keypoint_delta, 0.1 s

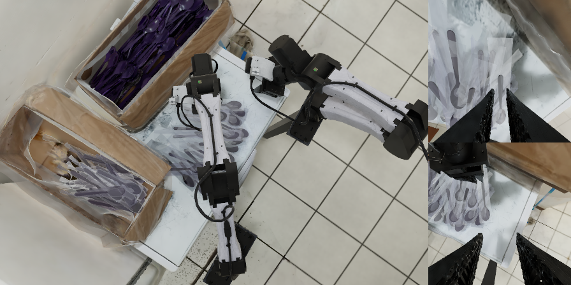R 132 1004 234, -54 84 2, 15 8 99, 56. L -41 1084 184, -10 99 0, 4 1 100, 22. Camera 1138, 0 100 5, 100 0 0

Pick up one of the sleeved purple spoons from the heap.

R500500500501500505499500496 L500504500500500497500500506
